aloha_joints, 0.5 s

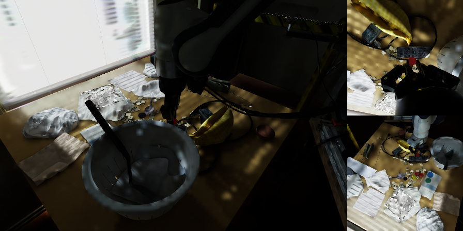R joints 3 28 -4 -114 4 141 -2, 607 -7 98, -1 2 -100, 1 100 2, 30. Camera 466 484 534, 20 -74 -64, -96 -28 2
[0.044, 0.490, -0.067, -1.984, 0.062, 2.457, -0.039, 0.34]

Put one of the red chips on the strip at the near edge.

[0.059, 0.254, -0.090, -2.317, 0.019, 2.569, -0.025, 0.00]
